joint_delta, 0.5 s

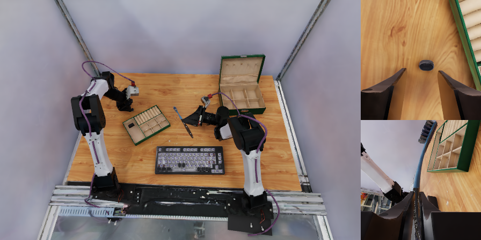R joints 22 131 59 77 -60 75, 360 17 98, 13 99 4, 32 -1 -95, 8. L joints 13 128 101 -58 37 84, 450 340 35, 20 -57 -80, -95 -32 -1, 42. Camera -146 -47 954, 50 9 -86, 13 -99 -3

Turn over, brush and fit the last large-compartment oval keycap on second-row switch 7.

R500500500500500500492 L510533501492552538501
